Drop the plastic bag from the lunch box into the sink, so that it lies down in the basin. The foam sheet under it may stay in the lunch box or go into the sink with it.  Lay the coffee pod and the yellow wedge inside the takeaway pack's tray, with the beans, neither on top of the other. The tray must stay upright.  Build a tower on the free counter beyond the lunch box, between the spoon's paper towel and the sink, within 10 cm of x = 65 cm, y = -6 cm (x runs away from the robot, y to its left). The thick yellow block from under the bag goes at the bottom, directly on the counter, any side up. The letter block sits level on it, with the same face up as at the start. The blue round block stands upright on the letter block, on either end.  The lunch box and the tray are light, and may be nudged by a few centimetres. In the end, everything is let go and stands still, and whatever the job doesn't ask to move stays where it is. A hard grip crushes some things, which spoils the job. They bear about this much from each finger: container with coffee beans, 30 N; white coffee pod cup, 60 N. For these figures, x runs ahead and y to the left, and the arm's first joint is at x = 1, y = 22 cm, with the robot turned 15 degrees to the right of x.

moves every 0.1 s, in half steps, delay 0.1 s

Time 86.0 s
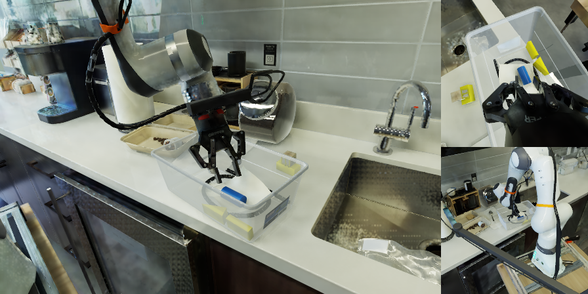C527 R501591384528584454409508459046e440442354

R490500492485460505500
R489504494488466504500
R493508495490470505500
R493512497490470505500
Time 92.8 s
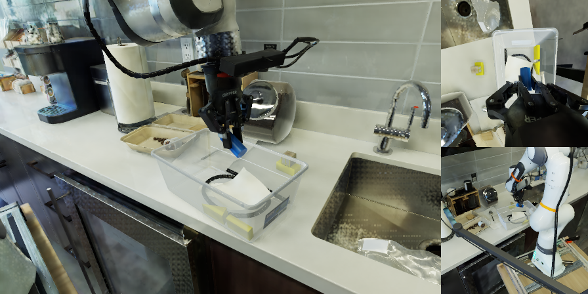C527 R504567385508599491424500435028e429429331

R538464542545498534490
R553474552545498534490
R566484557543498533490
R579498563542500535490
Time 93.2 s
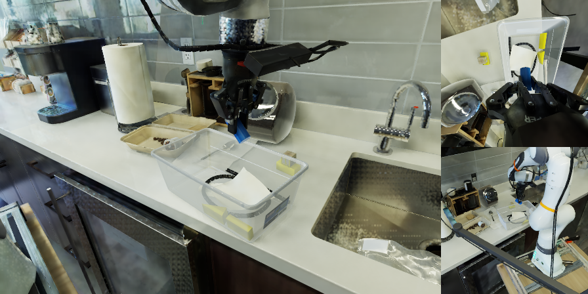C527 R506561388493599511424501436028e429429329

R588510567542500535490
R596518570544500536490
R599522571544500536490
R601522574547500535490
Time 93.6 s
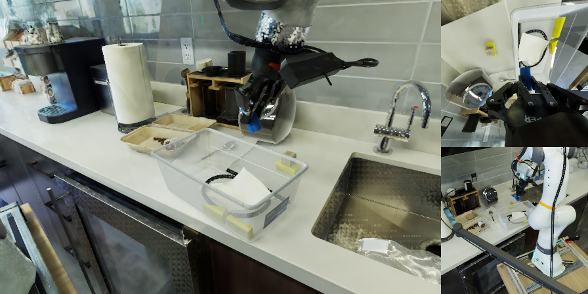C527 R516558396474591533422500437028e441434333

R602520574547500535490
R606526576547502535490
R608532577547502535490
R587534560534500523490
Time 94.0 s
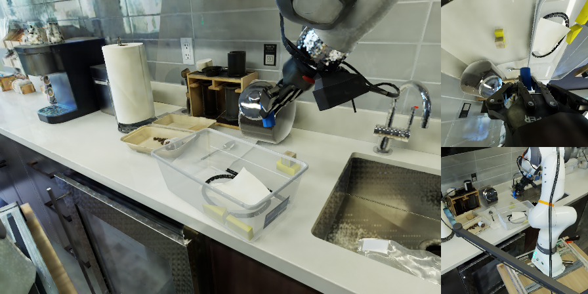C527 R526558404459576551421498438028e457445336

R577558552529500515490
R569574549522500510490
R561576548520500510490
R553580541515500506490
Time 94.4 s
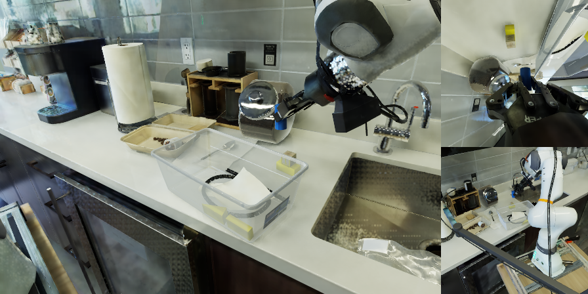C527 R535564410452565559421497439028e469457337

R546578532512500502490
R540572525511500500490
R534560523509500499490
R529546519509500499490
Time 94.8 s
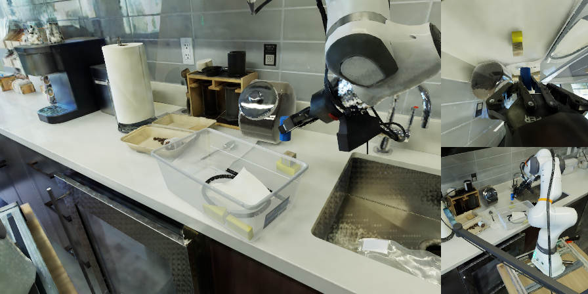C527 R538573413450562560421497438028e476467339

R524540515508502496490
R521538512508502496490
R518536509508502496490
R518538509508502496490
